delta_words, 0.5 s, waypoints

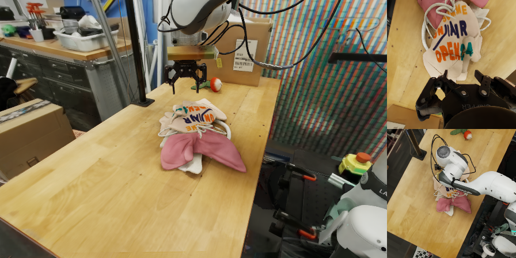R -23 292 657, 0 100 0, -100 0 -6, 77. Camera 406, 1 57 82, 100 -2 0

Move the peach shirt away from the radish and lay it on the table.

R left 3 down 76 away 1 tipaway 0
